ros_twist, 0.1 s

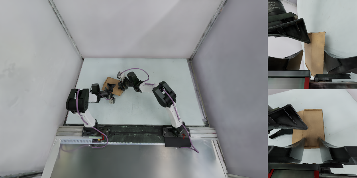R 390 139 69, 33 84 -44, 93 -35 2, 54. L 357 191 52, 44 -82 -37, -45 15 -88, 76. Camera -179 2 985, 50 2 -87, 1 -100 -1

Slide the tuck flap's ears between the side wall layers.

right_twist: {linear: {x: 0.004, y: -0.002, z: 0.000}, angular: {x: 0.00, y: 0.00, z: 0.00}}
right_gripper: {position: 0.053}
left_twist: {linear: {x: -0.006, y: -0.013, z: 0.056}, angular: {x: 0.02, y: 0.07, z: -0.03}}
left_gripper: {position: 0.076}
